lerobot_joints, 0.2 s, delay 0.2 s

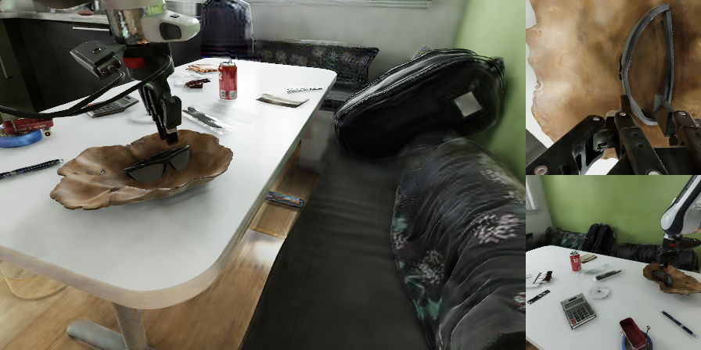R joints 28 26 -29 -129 30 157 -15, 563 -37 90, 11 -2 -99, 18 98 -1, 29. Camera 274 -522 328, 66 56 -51, 66 -75 4
{"j1.pos": 28.1, "j2.pos": 25.9, "j3.pos": -28.8, "j4.pos": -128.7, "j5.pos": 30.5, "j6.pos": 157.1, "j7.pos": -15.5, "grip.pos": 33}

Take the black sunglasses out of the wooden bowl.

{"j1.pos": 27.9, "j2.pos": 26.2, "j3.pos": -29.7, "j4.pos": -129.3, "j5.pos": 28.0, "j6.pos": 156.1, "j7.pos": -15.3, "grip.pos": 33}
